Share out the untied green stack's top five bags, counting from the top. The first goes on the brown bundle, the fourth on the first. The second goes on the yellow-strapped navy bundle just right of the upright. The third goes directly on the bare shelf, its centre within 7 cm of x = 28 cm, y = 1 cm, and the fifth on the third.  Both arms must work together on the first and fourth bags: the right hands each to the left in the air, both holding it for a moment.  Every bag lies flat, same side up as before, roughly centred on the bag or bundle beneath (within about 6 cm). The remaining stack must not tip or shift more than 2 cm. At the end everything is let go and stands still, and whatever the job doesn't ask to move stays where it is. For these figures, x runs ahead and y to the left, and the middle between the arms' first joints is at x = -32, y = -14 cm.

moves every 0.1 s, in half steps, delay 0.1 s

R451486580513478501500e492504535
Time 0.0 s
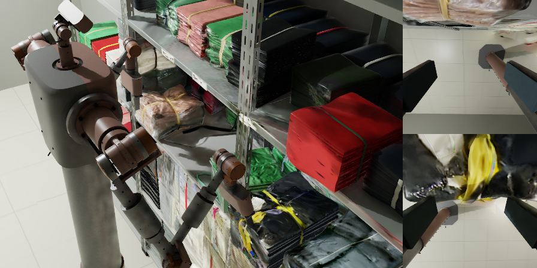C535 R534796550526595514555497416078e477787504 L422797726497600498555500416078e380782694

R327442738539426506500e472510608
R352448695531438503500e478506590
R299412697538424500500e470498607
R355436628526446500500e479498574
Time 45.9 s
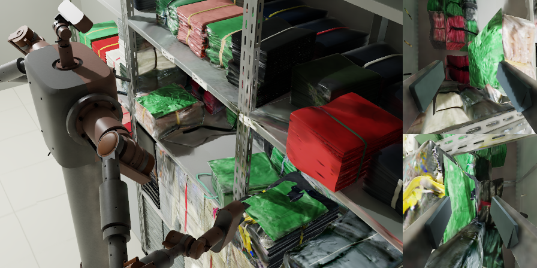C535 R534777538549532581529406519045e453721417 L417782740594532509469594485061e273746698

hold
R497500501e497502501
R493498507507502500500e493512503
R488496519514502500500e486528508
R482494529521506504500e478546512
R478492538525508502500e472560518
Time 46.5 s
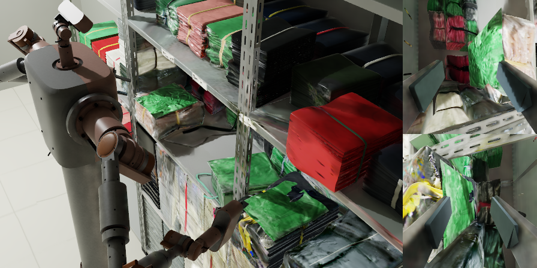C535 R532777541551525583529405511045e450725418 L417782740594532509469594485061e273746698

R476488549533510507500e472574525
R477486559537512505500e473584535
R476486568539514506500e477594544
R473486575541516510500e480600554
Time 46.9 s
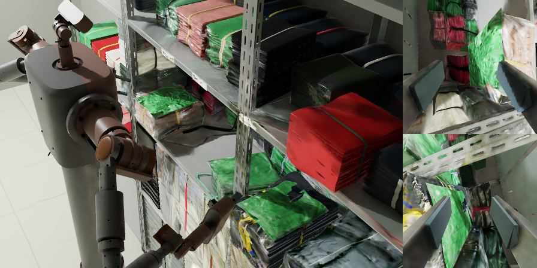C535 R527774552557506582532406485045e446741425 L417782740594532509469594485061e273746698

R472486584540516511500e487604565
R469486597538514515500e495604575
R463488607536510518500e504602583
R456490614529506521500e511596590
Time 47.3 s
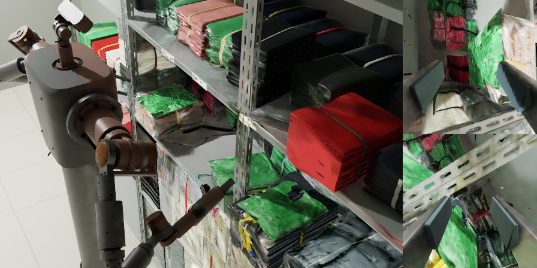C535 R521772570566491575536417458045e444761439 L417782740594532509469594485061e273746698

R447492620523502519500e518588594
R435490625519498522500e525580599
R425490625513494520500e528570598
R420488622510488518500e531558593
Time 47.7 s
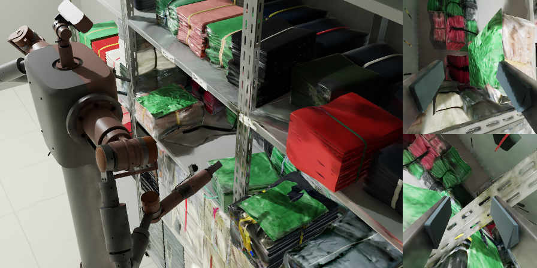C535 R509771594567492574547427450045e448777457 L417782740594532509469594485061e273746698

R417486611506484516500e531546586
R420486596502484511500e528536575
R430486576500486507500e524526563
R446488556501488506500e519518548
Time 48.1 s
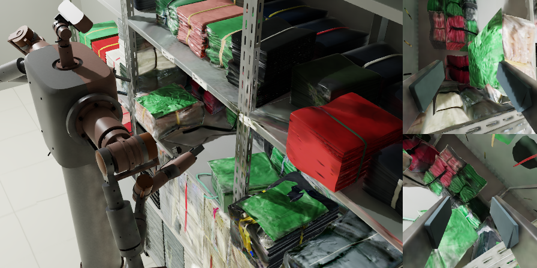C535 R493769614560496580557432454045e453785471 L417782740594532509469594485061e273746698

R467490533501492503500e511510528
R487494513e504504512
R498498503
hold
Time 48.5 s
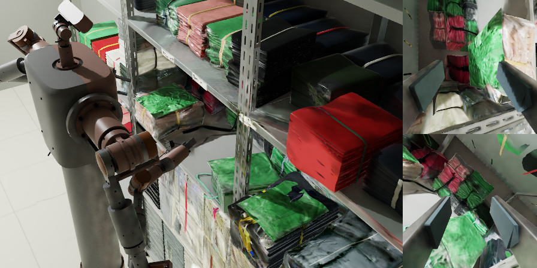C535 R489768618557497582560433456045e456787476 L417782740594532509469594485061e273746698

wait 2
R505504503498502499500e504502505
R522522514492504497500e520504517
R547548527482504495500e541506533
R571570538471506493500e562506549
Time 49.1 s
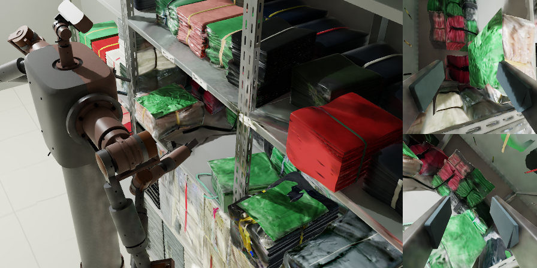C535 R493773621558502581557428460045e461787481 L417782740594532509469594485061e273746698

R591582544463508491500e581504563
R606584549457510489500e592498575
R621582548453510489500e599490582
R629576544450508489500e604478585
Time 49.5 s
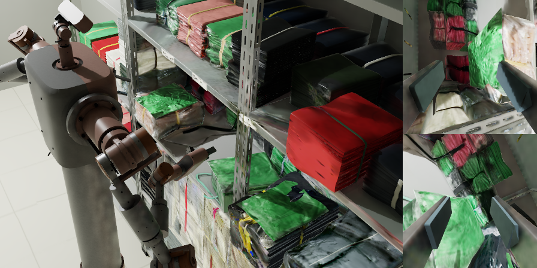C535 R514792630564522573549415482045e477787494 L417782740594532509469594485061e273746698

R630562538449506491500e606468584
R625546530449506494500e600460581
R616530522454504497500e590454574
R602514515459502498500e578452564
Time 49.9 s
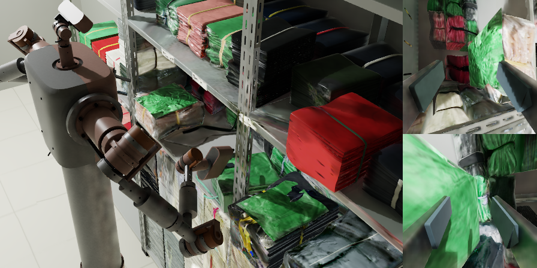C535 R539803636568544559544412514045e496780509 L417782740594532509469594485061e273746698

R583504510465500499500e566454554
R560498507476500501500e548462540
R536494504487502501500e528476523
R515496502e511490509
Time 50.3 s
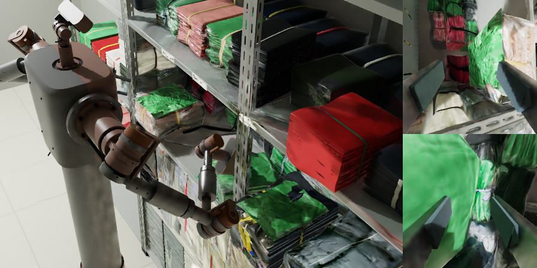C535 R552804637568554549545416530045e506773518 L417782740594532509469594485061e273746698

R503498502
hold
hold
hold
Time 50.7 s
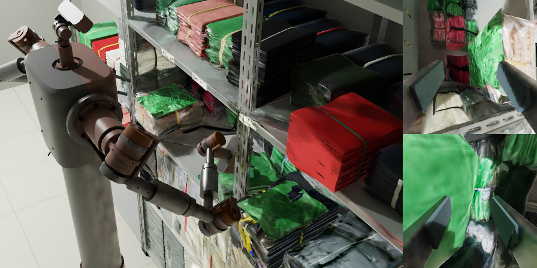C535 R552804637568554549545416530045e507772519 L417782740594532509469594485061e273746698

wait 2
R501510498499498497500
R501520498
R500526500
R500530500e468524498
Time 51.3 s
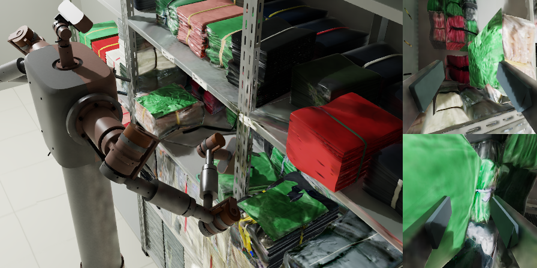C535 R553806638569553549543415532045e506773518 L417782740594532509469594485061e273746698

R501520498e465524499
R496512495
R492508497
R483508494
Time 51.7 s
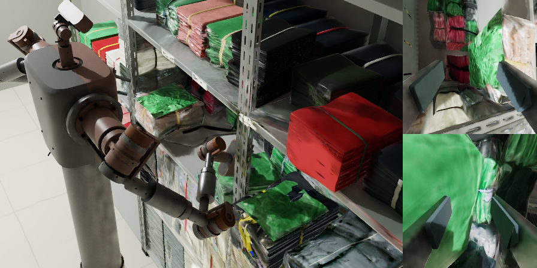C535 R553807638569552550542414530045e502776518 L417782740594532509469594485061e273746698

R473508490
R468508491e473518494
R468508491e470518495
R474508493
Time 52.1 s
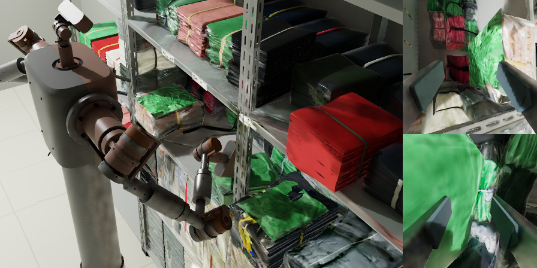C535 R548807636570552550542414530045e499778517 L417782740594532509469594485061e273746698

R483508494
R486490496
R486472496
R461458487503498499500
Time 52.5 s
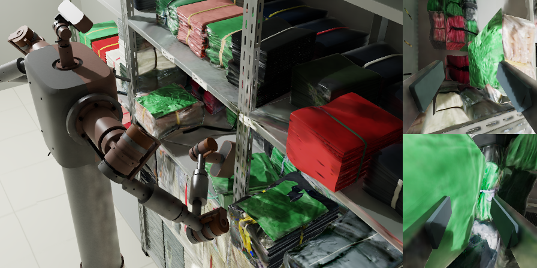C535 R545806635569554549543416532045e497779516 L417782740594532509469594485061e273746698

R435448480506496494500
R422448477508496491500
R421450476508494491500
R421450476505494492500
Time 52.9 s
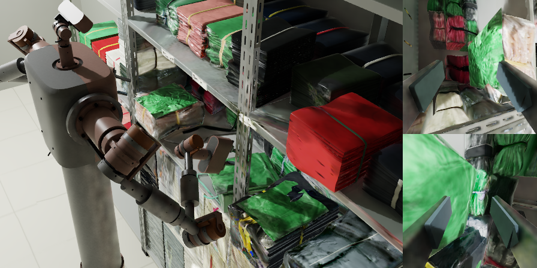C535 R530795631570547554537412528045e493782513 L417782740594532509469594485061e273746698

R423450475505496492500
R422448477507494493500e455520485
R420448477507494493500e449522487
R421450476509496494500
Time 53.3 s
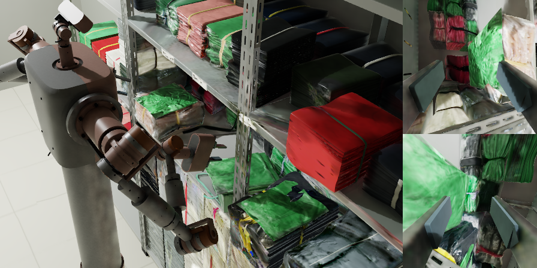C535 R513783625571539558531408525045e486785510 L417782740594532509469594485061e273746698

R421448476507494493500
R452470486503496495500
R483492496e478508498
Re485506498
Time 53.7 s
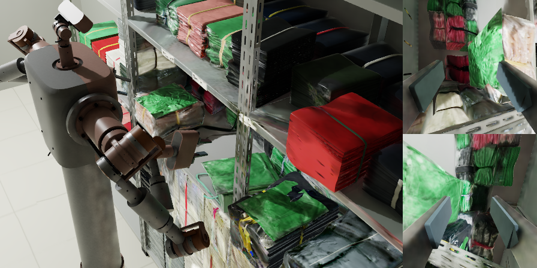C535 R505778623571536561527407524045e481787509 L417782740594532509469594485061e273746698

hold
hold
hold
R498510499503498499500
R497522498506498502500
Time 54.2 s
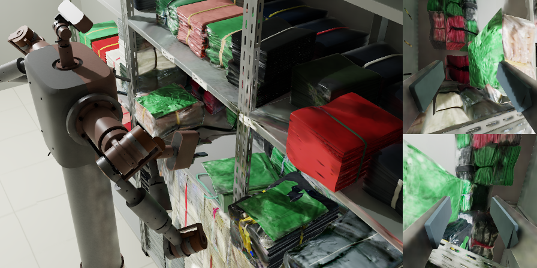C535 R505778623570535562527406522045e479788506 L417782740594532509469594485061e273746698

R495530497504496500500
R495530497506496499500e465508459
R497528498506496499500e456510458
R496532495504498500500
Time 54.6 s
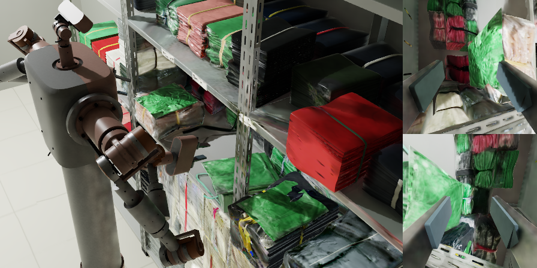C535 R503784623568532565526405519045e477788501 L417782740594532509469594485061e273746698

R496530495506498499500
R495530497506496499500
R495530497506496499500e468502465
R495530497506496499500e459504464
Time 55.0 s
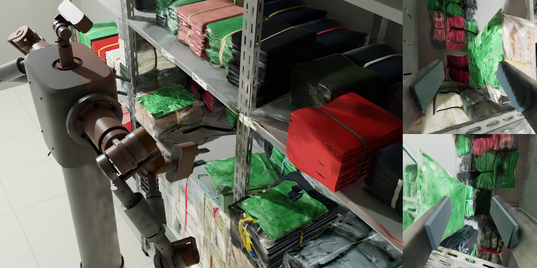C535 R503789623567528568525404515045e472789495 L417782740594532509469594485061e273746698

R496532495507498500500
R496530495506498499500
R495530497506496499500
R494528498506496499500e471500475
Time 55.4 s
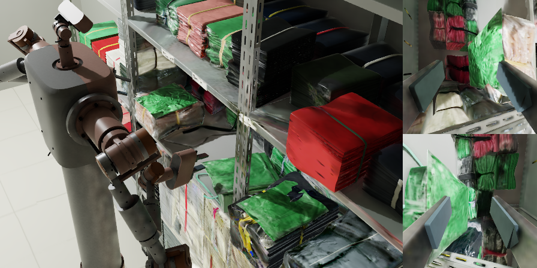C535 R502794622566524571525404510045e467789489 L417782740594532509469594485061e273746698

R497530498504496498500e465500477
R498530496504498500500
R498530496504498500500
R497530498504496500500
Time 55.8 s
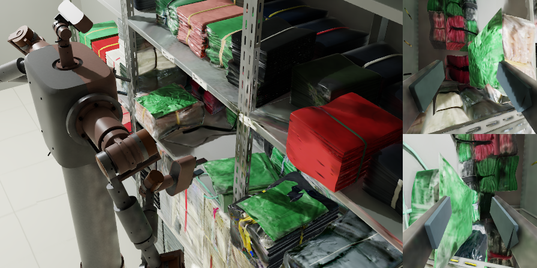C535 R501800622564521573524403507045e463789485 L417782740594532509469594485061e273746698

R497530498
R498530499501498498500e470502491
R498528499e467502493
R501530498503500499500
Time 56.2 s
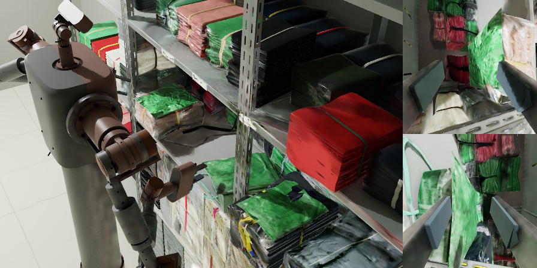C535 R501806622563520575523403506045e460789483 L417782740594532509469594485061e273746698

R503528499
R503530499
R506526502
R512522503
